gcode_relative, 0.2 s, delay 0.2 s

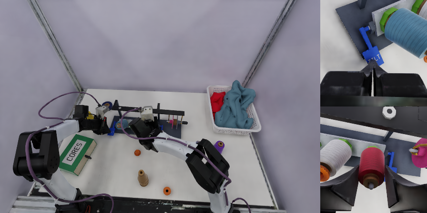R 389 19 101, 85 1 -52, 8 -99 11, 52. L 390 263 45, 48 -52 -70, -48 -83 29, 0. Camera -73 -54 849, 63 3 -77, 5 -100 0

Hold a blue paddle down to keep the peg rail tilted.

T1 G91 G1 X0.5 Y0.2 Z-0.5 A0.0 B0.0 C0.0 S11.6
